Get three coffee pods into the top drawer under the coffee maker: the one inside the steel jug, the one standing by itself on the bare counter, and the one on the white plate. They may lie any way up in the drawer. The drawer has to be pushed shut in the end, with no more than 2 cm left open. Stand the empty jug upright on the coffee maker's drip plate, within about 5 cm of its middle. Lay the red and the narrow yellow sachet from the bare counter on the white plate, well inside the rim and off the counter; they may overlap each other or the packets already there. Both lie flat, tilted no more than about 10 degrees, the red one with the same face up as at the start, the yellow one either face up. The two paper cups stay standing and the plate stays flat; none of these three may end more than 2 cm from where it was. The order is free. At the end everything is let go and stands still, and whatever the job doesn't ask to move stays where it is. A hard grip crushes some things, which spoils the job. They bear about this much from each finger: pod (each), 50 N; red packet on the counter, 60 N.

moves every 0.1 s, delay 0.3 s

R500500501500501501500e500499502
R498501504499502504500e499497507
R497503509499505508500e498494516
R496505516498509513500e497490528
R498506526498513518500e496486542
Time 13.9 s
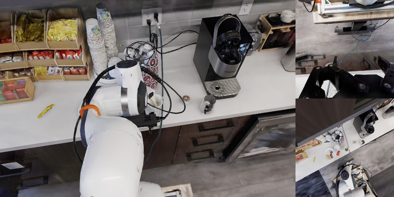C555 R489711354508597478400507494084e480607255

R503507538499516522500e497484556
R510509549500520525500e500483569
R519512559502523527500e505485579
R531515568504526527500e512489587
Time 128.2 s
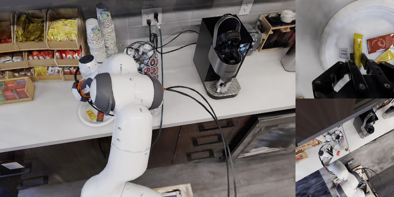C555 R429766430499600497470497405018e484633350

R503506502503497499490
R503505502503497499490
R503504501502497499490
R503504501502497499490
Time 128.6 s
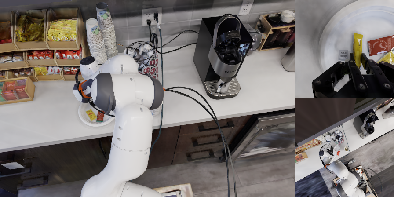C555 R430768430499600497471497404018e484634351

R503504500502498499490
R502503499
R501501498
hold
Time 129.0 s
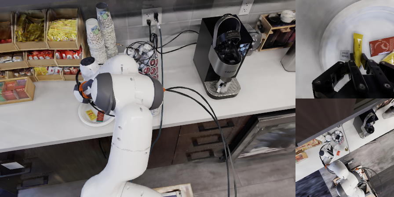C555 R430769430500600499472499404018e484635351

hold
hold
hold
hold
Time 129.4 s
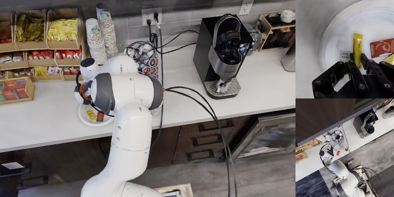C555 R430770430500600500473500404018e484635351

hold
hold
hold
hold
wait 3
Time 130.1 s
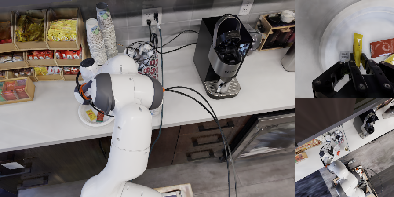C555 R430770430500600500473500404018e484634351

hold
R500499501500500500514
R500499501500500500511
R500499501500500500511
hold
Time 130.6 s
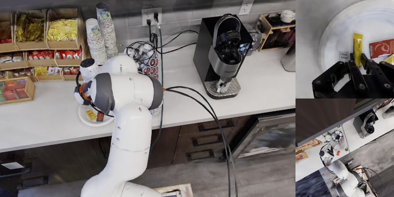C555 R431770430500600500473500404018e484634351

hold
hold
hold
hold
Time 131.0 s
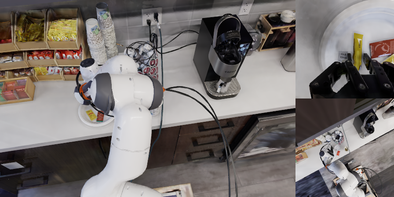C555 R431769430500600500473500404030e483634351

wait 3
R500486500500502500500
R500471500500505501500
R501465497500513501500
R503464492500520502500
R507469484500524502500
R509474479499526502500
R511479477500527502500
R511480477501528503500
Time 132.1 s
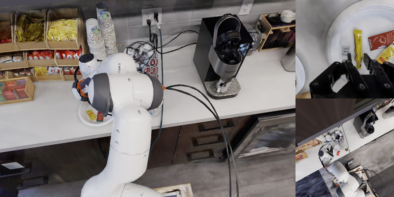C555 R430761432499600503462502408030e483630347

R511482477502528503500
R512484477502528503500
R514486476502528503508
R515487477502528503508
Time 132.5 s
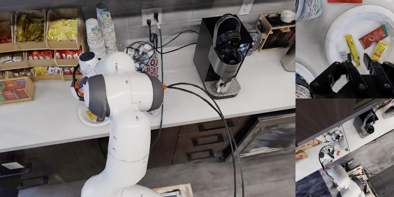C555 R433755427498600503439502421030e483623341

R517489477502528503516
R519490478503528503509
R521492479503528503516
R522494480503528502509
